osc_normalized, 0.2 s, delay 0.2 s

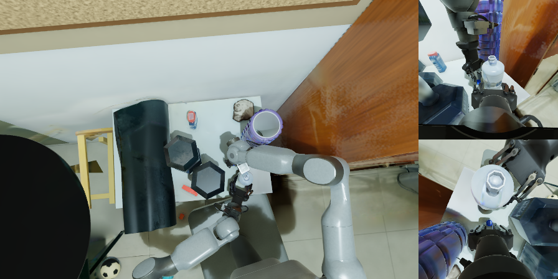R 483 -77 15, -5 -1 -100, -20 98 0, 23. L 395 -98 68, 64 -54 -55, -65 -76 0, 66. Camera 404 78 1421, 16 -5 -99, -30 -95 0

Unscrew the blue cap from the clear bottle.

[0.002, 0.002, 0.005, 0.001, -0.001, 0.010, -0.38, 0.000, 0.000, 0.000, 0.000, 0.000, 0.000, -1.00]
